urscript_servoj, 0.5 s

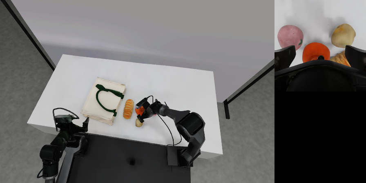R joints 41 106 -52 4 28 -3, 246 -65 98, 16 16 -97, -68 73 1, 99. L joints -1 0 -27 -2 65 3, 106 305 291, 84 -5 -54, 5 100 -1, 99. Camera -138 -23 1086, 49 3 -87, 11 -99 2
servoj([0.7136, 1.8520, -0.9043, 0.0763, 0.4899, -0.0600]) # right
rq_move(1) # right
servoj([-0.0143, -0.0055, -0.4631, -0.0284, 1.1321, 0.0601]) # left
rq_move(0) # left

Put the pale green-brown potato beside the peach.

servoj([0.8853, 1.8911, -1.0228, -0.0699, 0.6427, 0.4734]) # right
